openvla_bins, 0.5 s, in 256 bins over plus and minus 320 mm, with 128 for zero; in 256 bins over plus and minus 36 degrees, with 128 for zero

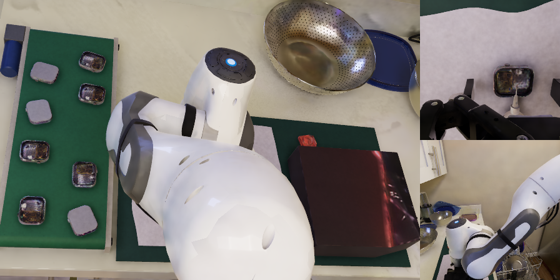R -60 76 955, -26 51 82, -8 -86 51, 87. Camera 859, 25 -51 -82

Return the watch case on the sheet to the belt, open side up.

128 128 128 129 126 123 127
